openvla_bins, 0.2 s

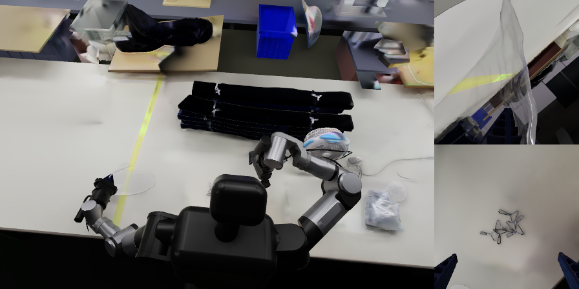R 174 136 1141, -8 39 92, 33 88 -35, 102. L -591 171 1387, -8 -53 85, -71 -57 -42, 2. Camera 1343, 1 -55 -84

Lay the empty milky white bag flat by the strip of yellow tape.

128 128 128 128 128 128 255 128 128 128 128 128 128 0
